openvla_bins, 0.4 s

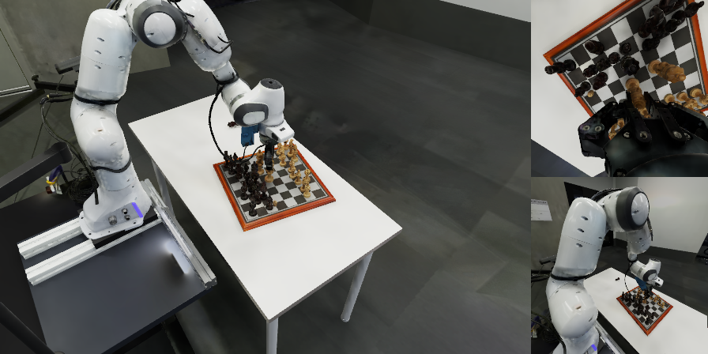R 16 -47 1340, 0 72 69, 10 -69 72, 27. Camera 1013, 0 -72 -69

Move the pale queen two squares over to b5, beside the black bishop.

139 148 107 128 128 128 1
